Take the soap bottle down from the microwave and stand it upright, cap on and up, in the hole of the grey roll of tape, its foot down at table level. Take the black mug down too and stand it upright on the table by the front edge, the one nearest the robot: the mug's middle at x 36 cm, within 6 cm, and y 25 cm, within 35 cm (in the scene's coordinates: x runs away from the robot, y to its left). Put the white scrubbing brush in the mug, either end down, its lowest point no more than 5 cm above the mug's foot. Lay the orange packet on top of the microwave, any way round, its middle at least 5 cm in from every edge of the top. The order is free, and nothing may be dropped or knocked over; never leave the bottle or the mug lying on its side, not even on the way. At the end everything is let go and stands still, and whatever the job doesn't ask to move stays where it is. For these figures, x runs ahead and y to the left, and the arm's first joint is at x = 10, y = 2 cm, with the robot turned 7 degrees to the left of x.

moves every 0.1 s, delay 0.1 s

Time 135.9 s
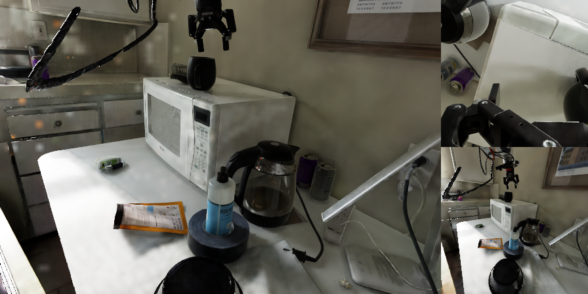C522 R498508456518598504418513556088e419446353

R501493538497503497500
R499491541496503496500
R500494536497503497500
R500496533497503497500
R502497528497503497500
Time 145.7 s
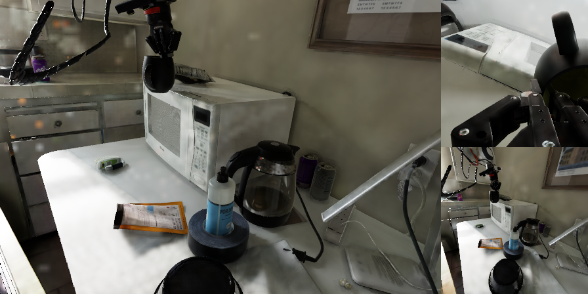C522 R462521460522598497418520554009e408442349

R471509473504501498492
R471512472504502499492
R468517471505502499492
R475512476505501499492
R474514476505501498492
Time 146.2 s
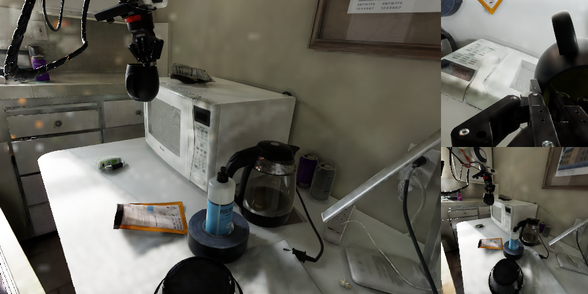C522 R451527453521598497418520554009e402440342

R473517475504501498492
R470521473504502498492
R477516478504501499492
R477517478505501499492
R477519478505501499492
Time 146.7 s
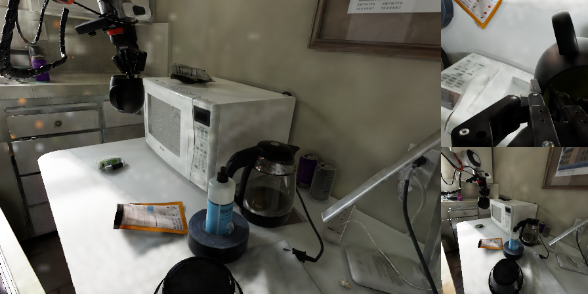C522 R441536447522598497418520553009e398439336

R474524477505502498492
R479518480504502498492
R479520480504502498492
R479522480505501498492
R477526479505501498492
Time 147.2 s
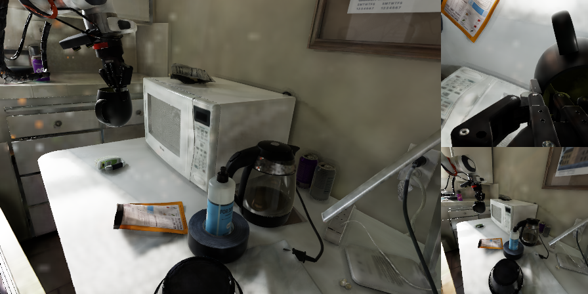C522 R432546442522598497418520554009e395439334

R483519482505501498492
R482520481504501498492
R482521481504501498492
R479526480504501498492
R484519483504501498492
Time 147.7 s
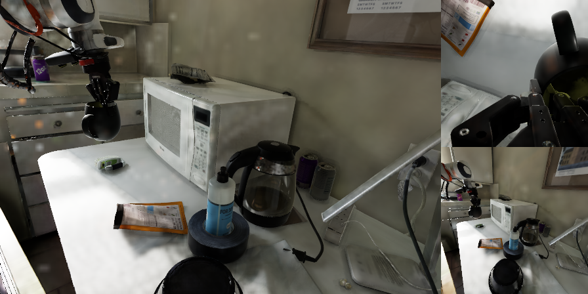C522 R423557437521598497418520554009e394439333

R484521483504501498492
R483524484505501498492
R480529483505501497492
R486522486504501497492
R486525486503500497492
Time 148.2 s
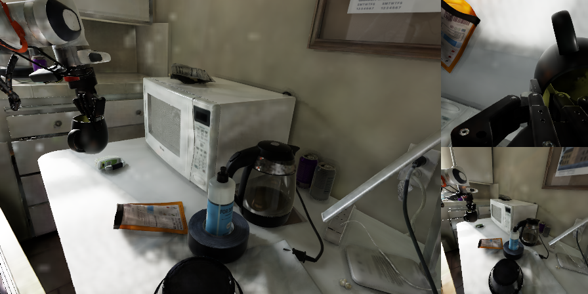C522 R414568432521598498418519555009e393439334

R486528487503500498492
R484534487504500498492
R488527489503500498492
R492529491503500498492
R496529494503500499492
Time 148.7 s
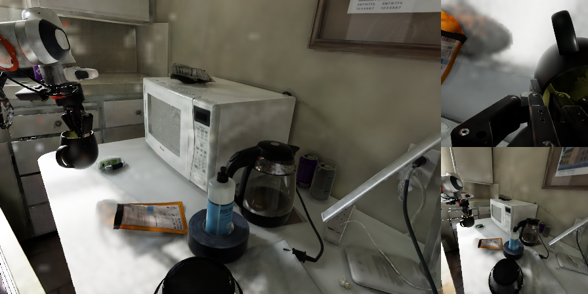C522 R407579427522598498418520554009e394439338

R498529496503501499492
R499528496503501499492
R500521497503501500492
R501517498503500500492
R502513499503500500492
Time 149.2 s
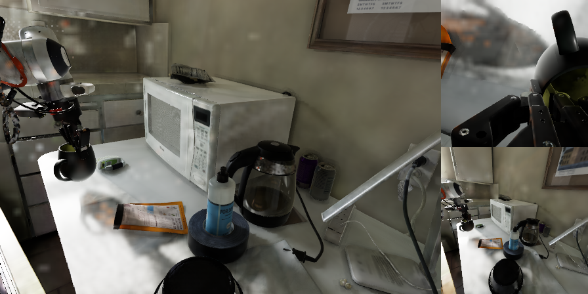C522 R405589426523597498419520555009e398441346

R503511499503500499492
R503510500503500499492
R503509501503500500492
R503508501503500500492
R503508501503500500492
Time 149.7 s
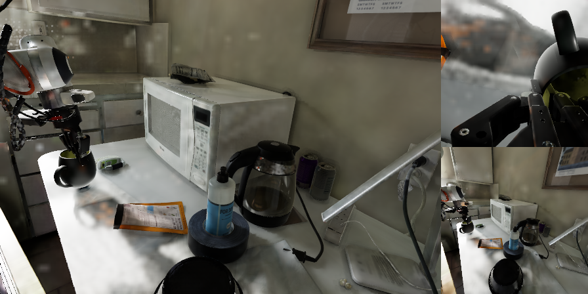C522 R405593425523597498419521555009e401442350

R503506501503500500492
R503503501503500500492
R503501501503500500492
R504499501503500500492
R504498500503500500492
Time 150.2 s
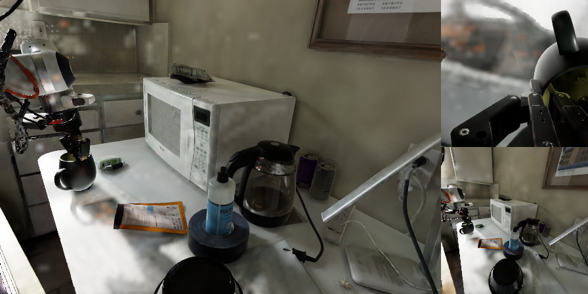C522 R405596426523597498419521555009e403443353

R504498500503500500492
R504498499
R503498497
R502499496
R501498496
